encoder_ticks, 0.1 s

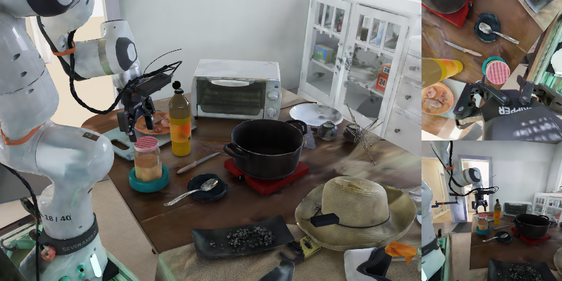R joints 27 -17 4 -154 -13 132 -68, 343 166 175, 5 -20 -98, -95 -30 1, 89. Camera -273 -697 763, 63 59 -50, 68 -73 0
2356,1852,2095,300,1896,3554,1276,89

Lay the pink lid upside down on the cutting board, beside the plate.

2349,1923,2230,360,1694,3439,1492,89
